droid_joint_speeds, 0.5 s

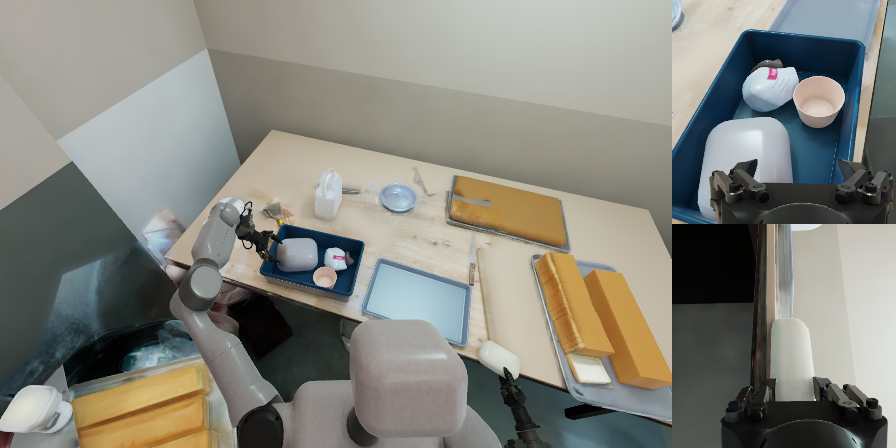R joints 49 -50 -126 76 -54 27 64, 205 -582 20, 100 6 0, 0 0 100, 39. L joints 129 56 -67 -44 -75 -14 79, 624 270 197, 3 -60 -80, -100 2 -5, 89. Camera -73 71 1213, 64 -3 -77, -2 -100 2

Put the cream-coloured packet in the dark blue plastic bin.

[-0.30, -0.01, 0.25, 0.32, 0.15, 0.00, -0.15, 1.00, 0.00, 0.00, 0.00, 0.00, 0.00, 0.00, 0.00, 0.00]
